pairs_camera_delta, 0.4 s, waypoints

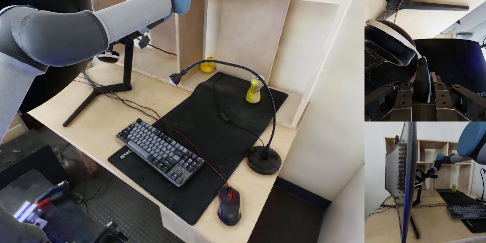R -315 -329 924, -88 37 31, -5 57 -82, 18. Camera 639, -3 -75 -66

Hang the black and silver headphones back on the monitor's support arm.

position x=-6 y=+13 z=+12 rotation rx=-0.2 ry=+0.6 rz=+2.8 grip=-18
